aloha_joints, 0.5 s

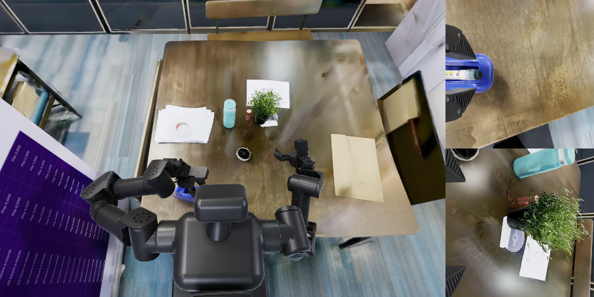R joints 5 -15 -22 -139 11 74 48, 479 -352 142, 79 19 -59, 25 -97 2, 108. L joints -51 55 -58 -154 2 77 -77, 247 79 145, -7 -36 -93, -97 24 -2, 41. Camera -106 0 1255, 46 -2 -89, -3 -100 1
[-0.891, 0.964, -1.018, -2.690, 0.035, 1.346, -1.345, 0.38, 0.086, -0.265, -0.376, -2.434, 0.190, 1.289, 0.833, 1.00]

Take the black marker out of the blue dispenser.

[-0.865, 0.937, -1.097, -2.661, -0.002, 1.338, -1.285, 0.30, 0.086, -0.265, -0.376, -2.434, 0.190, 1.289, 0.833, 1.00]
